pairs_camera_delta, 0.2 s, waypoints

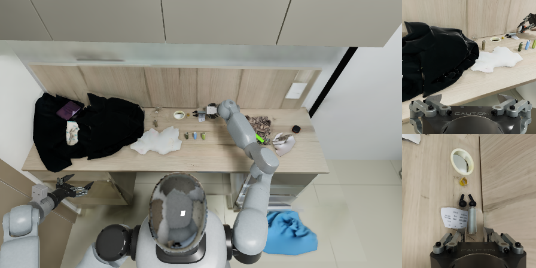R 33 -143 1480, -35 -7 93, 3 -100 -6, 33. L -524 197 1055, 26 -31 92, 94 30 -17, 101. Camera 1195, 2 -56 -83

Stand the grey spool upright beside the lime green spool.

R: position x=-6 y=-2 z=+17 rotation rx=+0.0 ry=-0.3 rz=-0.4 grip=+1
